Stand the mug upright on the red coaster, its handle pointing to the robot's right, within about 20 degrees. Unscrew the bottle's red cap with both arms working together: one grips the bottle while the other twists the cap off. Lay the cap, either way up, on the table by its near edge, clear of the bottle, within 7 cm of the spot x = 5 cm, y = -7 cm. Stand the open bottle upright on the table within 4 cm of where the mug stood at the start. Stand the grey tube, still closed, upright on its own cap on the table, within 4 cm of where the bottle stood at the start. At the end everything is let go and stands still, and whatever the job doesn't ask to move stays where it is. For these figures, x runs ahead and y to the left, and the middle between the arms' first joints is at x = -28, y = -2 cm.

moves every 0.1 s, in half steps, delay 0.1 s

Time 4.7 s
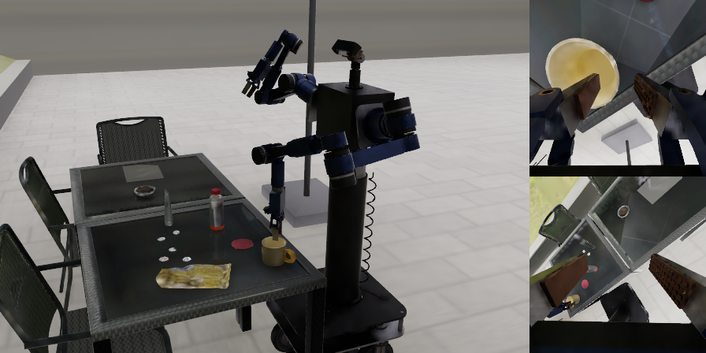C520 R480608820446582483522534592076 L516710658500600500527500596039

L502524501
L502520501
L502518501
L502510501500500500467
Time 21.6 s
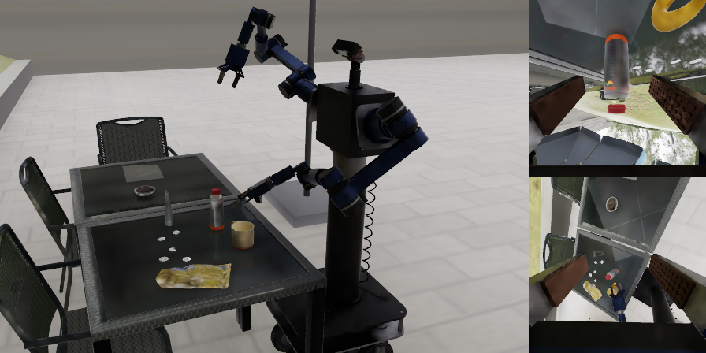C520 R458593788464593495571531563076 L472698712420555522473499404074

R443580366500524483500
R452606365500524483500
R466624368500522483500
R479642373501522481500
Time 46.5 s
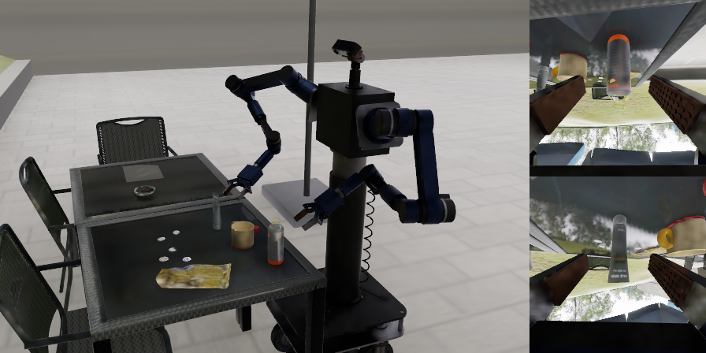C520 R465701733442547433575501434075 L535697654421556474531500405074

hold
hold
hold
hold
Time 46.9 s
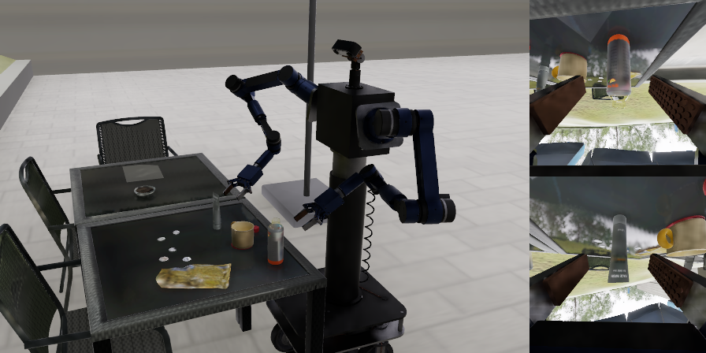C520 R465701733442547433576501434075 L535697654421556474531500405074

hold
hold
hold
hold
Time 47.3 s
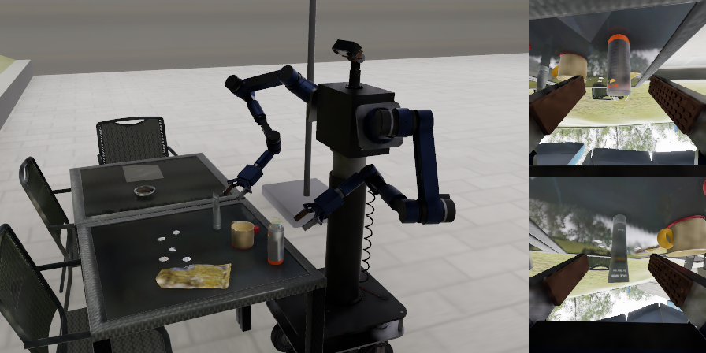C520 R465701733442547433576501434075 L535697654421556474531500405074

hold
hold
hold
hold
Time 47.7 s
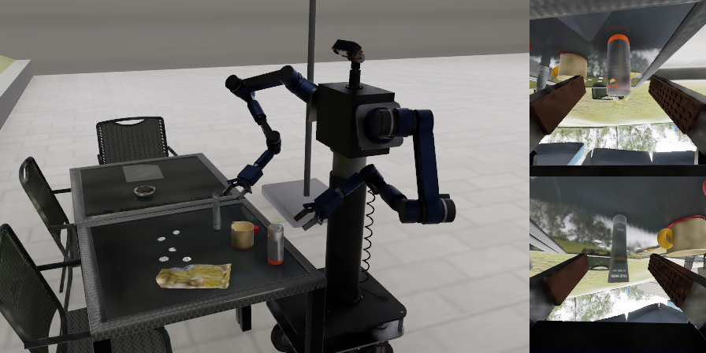C520 R465701733442547433576501434075 L535697654421556474531500405074

done
